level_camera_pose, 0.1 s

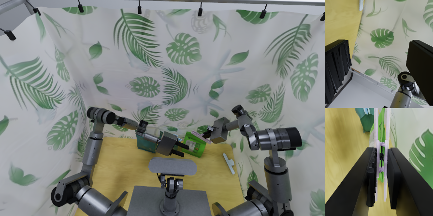R 284 874 511, -46 86 22, 38 -3 92, 11. L 140 902 417, 93 28 -25, 35 -89 30, 58. Camera 1135, 0 76 65, 100 -1 0
R571719378454586522538497592011 L535726354593528475535411530058

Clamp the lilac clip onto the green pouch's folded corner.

R571719378454586522538497592005
